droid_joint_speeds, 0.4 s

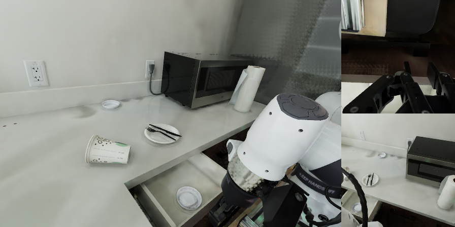R joints 42 -7 35 -163 -17 159 87, 105 358 -15, 16 0 -99, -8 100 -1, 30. Camera -14 658 396, 70 -57 -42, -59 -80 11

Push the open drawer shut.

[-0.12, 0.38, -0.16, 0.15, -0.92, 0.06, 0.63, 0.66]
